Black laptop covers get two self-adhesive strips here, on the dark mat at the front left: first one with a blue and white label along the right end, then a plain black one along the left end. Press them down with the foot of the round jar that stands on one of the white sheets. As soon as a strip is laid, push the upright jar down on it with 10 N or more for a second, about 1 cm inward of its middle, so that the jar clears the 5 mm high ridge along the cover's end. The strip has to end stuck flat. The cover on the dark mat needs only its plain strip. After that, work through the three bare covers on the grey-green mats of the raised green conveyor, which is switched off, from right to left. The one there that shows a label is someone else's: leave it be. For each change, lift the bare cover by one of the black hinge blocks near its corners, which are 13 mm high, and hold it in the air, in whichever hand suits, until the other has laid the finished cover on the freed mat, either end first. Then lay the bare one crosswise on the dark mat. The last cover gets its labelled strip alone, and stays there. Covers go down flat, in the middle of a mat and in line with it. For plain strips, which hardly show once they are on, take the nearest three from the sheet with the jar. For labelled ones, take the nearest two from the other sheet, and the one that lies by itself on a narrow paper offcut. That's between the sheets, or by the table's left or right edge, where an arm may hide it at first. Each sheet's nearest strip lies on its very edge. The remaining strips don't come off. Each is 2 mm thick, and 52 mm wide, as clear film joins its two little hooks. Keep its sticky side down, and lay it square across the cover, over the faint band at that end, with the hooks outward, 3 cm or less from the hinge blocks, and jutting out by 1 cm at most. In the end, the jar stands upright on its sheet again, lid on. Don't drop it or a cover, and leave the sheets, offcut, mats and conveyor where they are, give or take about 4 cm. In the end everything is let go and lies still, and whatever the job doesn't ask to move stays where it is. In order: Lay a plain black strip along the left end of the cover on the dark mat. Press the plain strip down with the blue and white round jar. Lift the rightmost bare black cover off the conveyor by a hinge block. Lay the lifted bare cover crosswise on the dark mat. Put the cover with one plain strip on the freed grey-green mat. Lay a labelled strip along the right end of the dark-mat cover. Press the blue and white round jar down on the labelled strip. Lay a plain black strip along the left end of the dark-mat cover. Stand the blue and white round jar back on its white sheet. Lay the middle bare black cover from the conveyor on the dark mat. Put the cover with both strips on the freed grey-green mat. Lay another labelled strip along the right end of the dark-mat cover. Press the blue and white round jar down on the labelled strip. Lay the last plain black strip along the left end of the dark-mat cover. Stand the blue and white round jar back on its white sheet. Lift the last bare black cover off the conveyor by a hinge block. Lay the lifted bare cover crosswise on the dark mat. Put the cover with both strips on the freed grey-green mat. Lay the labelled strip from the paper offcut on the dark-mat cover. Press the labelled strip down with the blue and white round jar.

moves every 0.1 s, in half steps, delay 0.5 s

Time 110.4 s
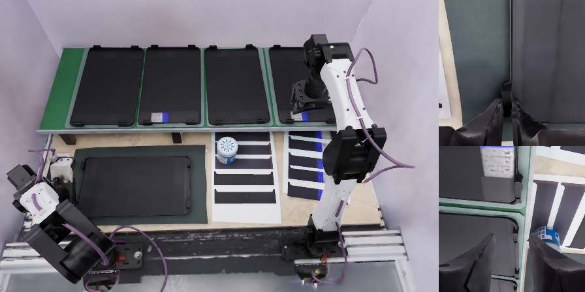C560 R566694395511598514507513401033 L393736331501591542600497503010

R533538437503360502507 L501488498
R534542438503362500512 L501478498
R535544441503362500508 L501468498
R536542442503362500510 L501444498
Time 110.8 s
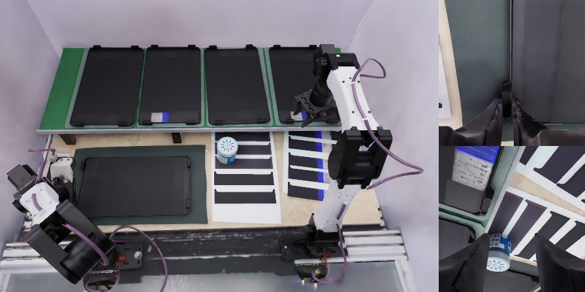C560 R572701386505599511553507415049 L393736331501590543600497504029

R537542445504362498505 L498422499
R538544446504362498500 L510406500498502499500
R538544446504364498500 L527402500495498497500
R539546449505364496500 L562420513493486493516
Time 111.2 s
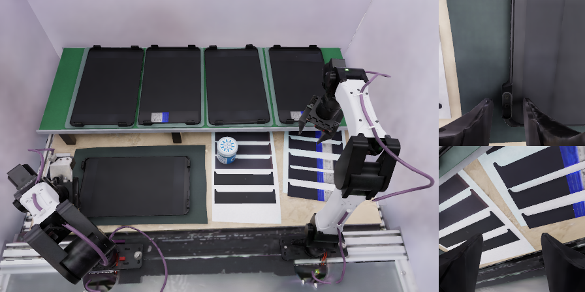C560 R579707376499600509588505453059 L393736331501590543600497505031

R538548451505364496500 L587438526493472493516
R536550452506362495500 L614460533495470497522
R539550456506362495500 L625470535498468499512
R540556455507366493500 L628476530502470501519
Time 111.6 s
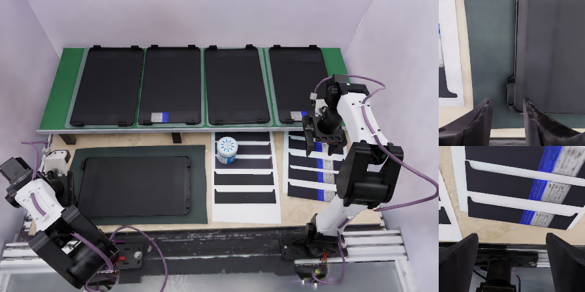C560 R586714364497600503598502519066 L393724334499589545600498505031

R538562453506370495500 L629482526503472502512
R528562451505396496500 L630482531507474505520
R519556452501422498500 L635480542509478504513
R508540471502450501500 L640474556511480505520
